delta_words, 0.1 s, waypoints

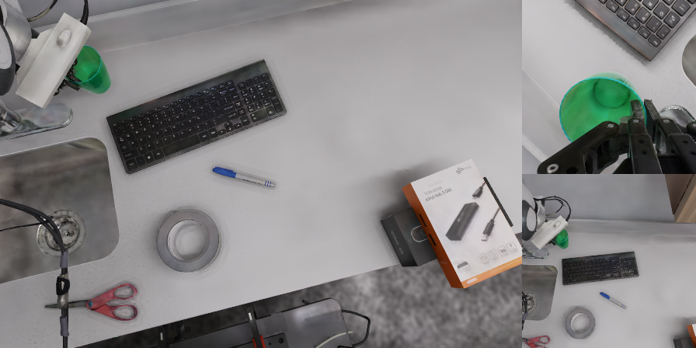R -354 625 348, 9 99 15, -49 17 -85, 4. Camera 758, 0 97 26, 100 0 0

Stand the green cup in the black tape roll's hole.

R right 1 up 6 near 1 tipaway 0 close 4
